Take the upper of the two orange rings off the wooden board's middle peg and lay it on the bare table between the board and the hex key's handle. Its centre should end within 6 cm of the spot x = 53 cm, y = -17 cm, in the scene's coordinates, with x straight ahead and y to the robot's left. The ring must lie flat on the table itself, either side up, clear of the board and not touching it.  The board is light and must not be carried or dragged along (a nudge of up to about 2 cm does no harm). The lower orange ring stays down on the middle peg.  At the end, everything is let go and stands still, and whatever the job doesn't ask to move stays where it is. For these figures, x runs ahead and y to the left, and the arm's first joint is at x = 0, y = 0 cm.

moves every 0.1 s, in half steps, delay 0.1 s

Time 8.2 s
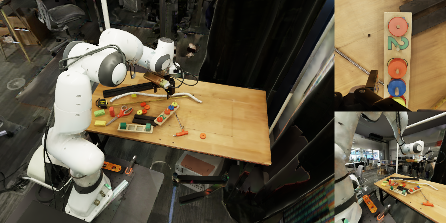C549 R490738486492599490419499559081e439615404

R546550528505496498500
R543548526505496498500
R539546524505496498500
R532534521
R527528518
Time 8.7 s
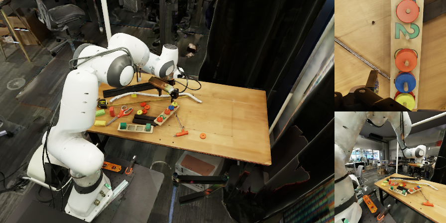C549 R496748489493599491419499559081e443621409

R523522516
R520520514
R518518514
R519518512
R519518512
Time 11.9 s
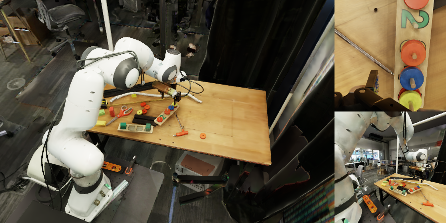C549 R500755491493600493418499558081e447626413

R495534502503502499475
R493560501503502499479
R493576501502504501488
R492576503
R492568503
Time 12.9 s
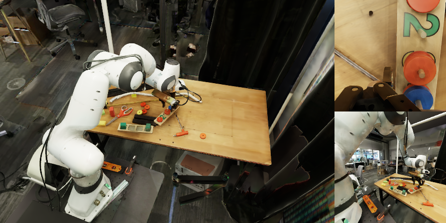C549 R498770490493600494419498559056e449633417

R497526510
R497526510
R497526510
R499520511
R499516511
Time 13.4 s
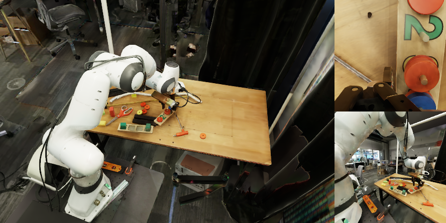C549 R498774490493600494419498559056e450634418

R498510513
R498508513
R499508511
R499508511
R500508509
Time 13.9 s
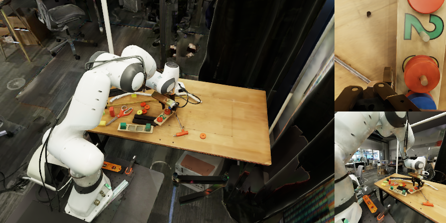C549 R498774490493600494419498559056e450635418

R498508508
R499504506
hold
hold
hold
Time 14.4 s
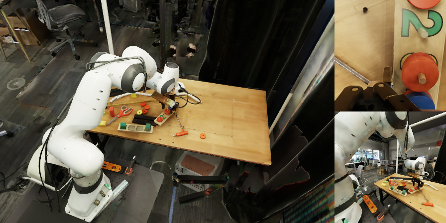C549 R498776491493600494419498558056e451636419

hold
hold
hold
hold
hold
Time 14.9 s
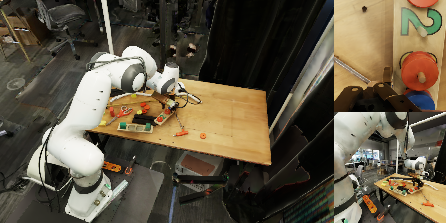C549 R498775492493600494419498559056e451636419

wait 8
R499498497500500500460
R499498497500500500460
R499498497500500500460
R499498497500500500460
R499498497500500500465
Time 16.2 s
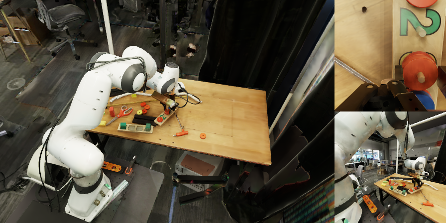C549 R498775492493600494419497559035e451636419

R499498497500498500465
R499498497500498500465
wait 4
R499496497
R500492496
R500488496
R499484497
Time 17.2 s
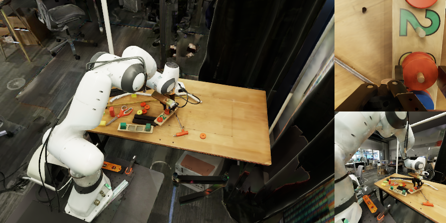C549 R498775492493600495419497559035e451636419

R499480497
R499478497
R500474496
R500470496
R500466496
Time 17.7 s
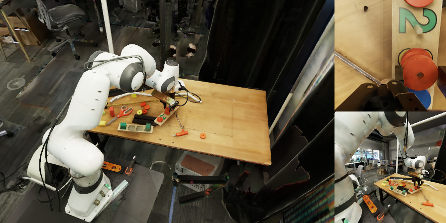C549 R498771492493600495419497559035e450634417

R500464496
R500474496
R500484496
R498494495
R498500495
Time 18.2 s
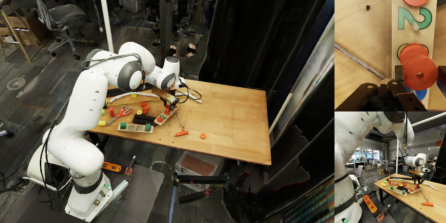C549 R499766492493600495419497559035e449631416

R497502496
hold
hold
hold
hold
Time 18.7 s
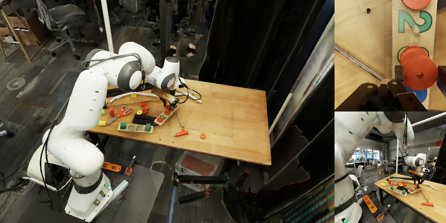C549 R498766491493600495419497559035e449631416

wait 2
R506498488503500499490
R510498471505500496490
R517498444505500494490
R522498421506502492490
R526502405507502490490
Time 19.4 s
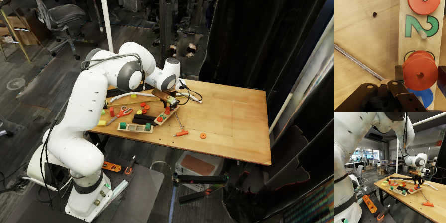C549 R499767488493600495419498559035e449629414

R526506396507500490490
R523510402506500492490
R517528419506500492490
R512540437506500492490
R510548454506500492490
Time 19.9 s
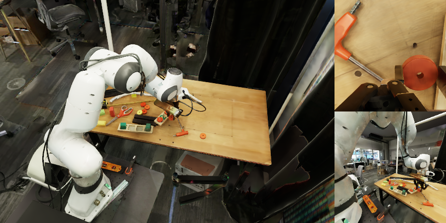C549 R504769471496600497419498559035e450625408

R508540471505500491490
R510542485504500493490
R510542494503500495490
R513544497
R513542500
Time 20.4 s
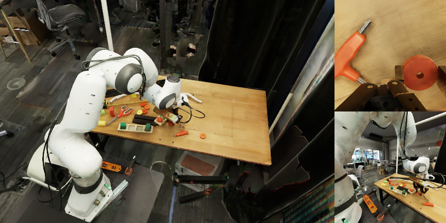C549 R503775466498600498419499558035e452625408

R515540501503502495490
R516532504503502495490
R518530505503502495490
R518530505503502495490
R519532507503502495490
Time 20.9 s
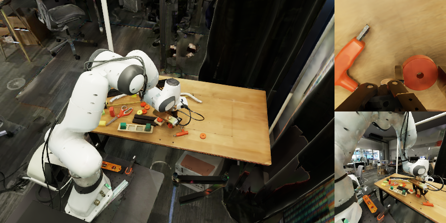C549 R503779465498600498419499558035e453627409

R519530507503502495490
R519526507
R521520508
R521518508
R521516511
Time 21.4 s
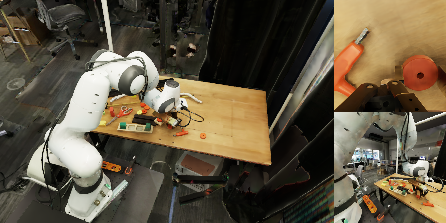C549 R502781465498600498419499558035e454629410

R520516510
R519516507
R511512505
R505508503
R501502503
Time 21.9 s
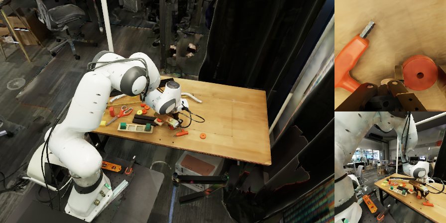C549 R505783466500600500419500559035e455630411

R498496504
R497496501
R496496500
R496498498
R496498498
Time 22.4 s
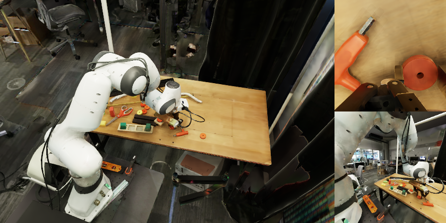C549 R505783466500600500419501558035e454631412

R497498496
R497498496
R496498498
R496498498
R496498498
R496498498
R496498498
R496498498
R496498498
R496498498
R496498498
R496498498500500500521
R498496499500500500521
R498496499502500501521
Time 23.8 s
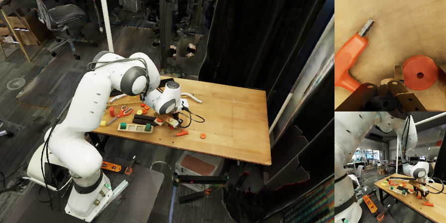C549 R505783466500600500419500559039e454631412

R500496500502500501514
R500496500502500501505
hold
hold
hold
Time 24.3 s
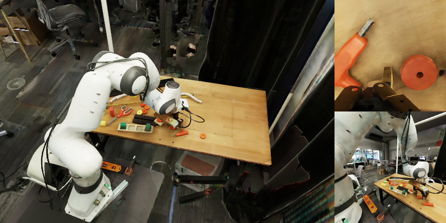C549 R505783466500600500419500559056e454631412

hold
hold
hold
hold
R500482500
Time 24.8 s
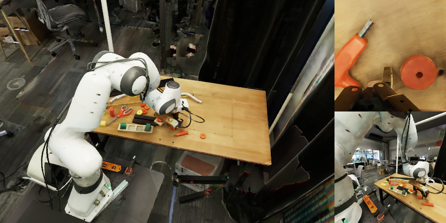C549 R505783466500600500420500560056e454630411

R500462500
R500428500
R497400496
R496380495
R493372492
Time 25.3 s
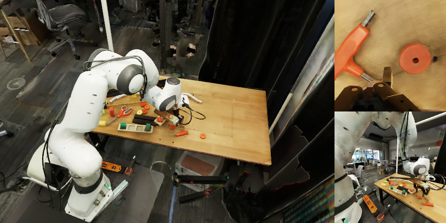C549 R506774467501600502420500560056e452626408

R492408489
R491446487
R494482486
R495502488495498502500
R498508490
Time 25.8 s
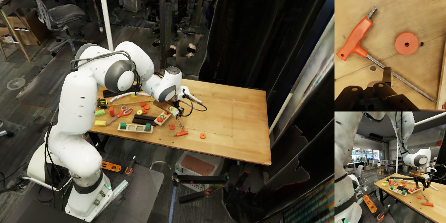C549 R505759467500600502420499560056e446617401

R501506494
R504504497
R505504498
R506502501
R508502502
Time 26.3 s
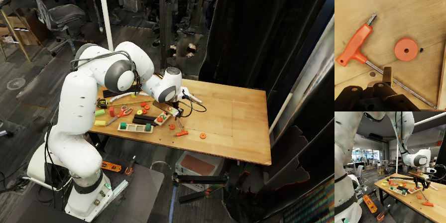C549 R504760466499600501420499559056e446617401

R507502504
R506502505
R504502506
R502504505
R502504505
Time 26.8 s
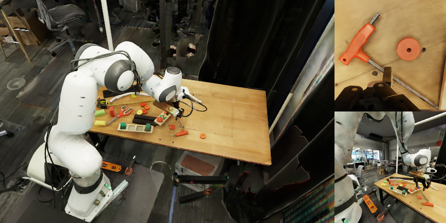C549 R505760466500600500419500559056e446617401

R501504503
hold
hold
hold
hold
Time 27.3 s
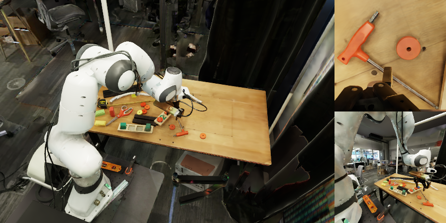C549 R505761466500600500419500559056e446618402

hold
hold
hold
hold
hold
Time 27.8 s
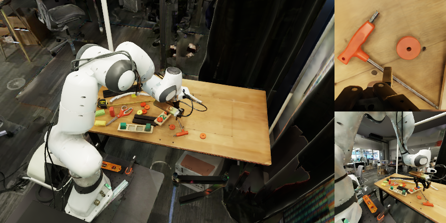C549 R505761466500600500419500559056e446618402

hold
hold
hold
hold
hold
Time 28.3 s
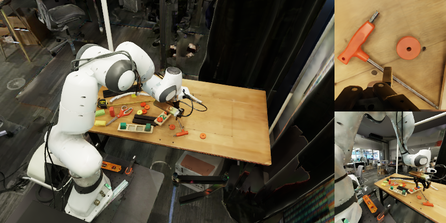C549 R505761466500600500419500559056e446618402

done
